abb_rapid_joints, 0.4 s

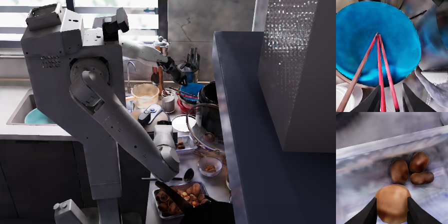R joints -46 -31 97 105 -45 -48 -13, 372 102 48, 25 40 -88, 96 -21 18, 34. L joints -11 72 -10 -117 113 19 -53, 500 442 236, 56 13 -82, 41 -90 13, 25. Camera 150 -1466 1356, 11 82 -56, 99 -13 0
T_ROB_R: MoveAbsJ [-46.2,-31.1,97.5,104.8,-44.9,-47.9,-13.0], vmax, fine, tool0;
T_ROB_R: g_MoveTo 33.7;
T_ROB_L: MoveAbsJ [-11.2,72.5,-9.7,-117.2,112.8,19.3,-53.0], vmax, fine, tool0;
T_ROB_L: g_MoveTo 25.3;

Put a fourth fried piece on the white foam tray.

T_ROB_R: MoveAbsJ [-45.8,-30.9,98.0,104.0,-44.4,-47.1,-12.9], vmax, fine, tool0;
T_ROB_R: g_MoveTo 52.9;
T_ROB_L: g_MoveTo 26.1;
